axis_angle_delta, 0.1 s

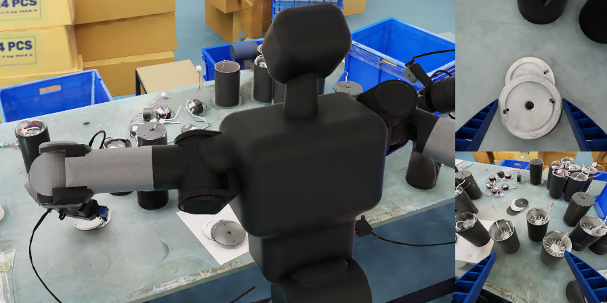R 243 -405 314, 74 34 -58, 41 -91 -2, 102. L 393 445 42, 40 -24 -88, -51 -86 0, 94. Camera -860 464 1163, 76 -27 -60, -33 -94 0

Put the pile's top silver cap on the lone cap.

left position: -0.1 0.3 -0.2; rotation: 0.21 0.05 0.98 0.4; gripper: 8.3
